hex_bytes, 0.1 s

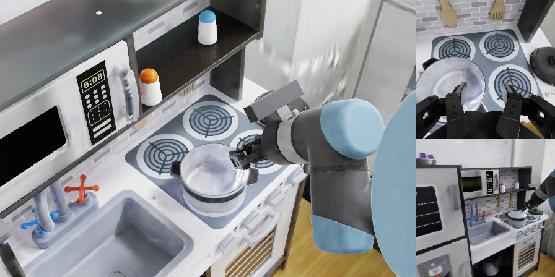R 72 684 599, -39 75 54, 79 -2 61, 50. Camera 782, 0 74 67, 100 0 0

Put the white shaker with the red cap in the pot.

8177F88028197FF7EB693
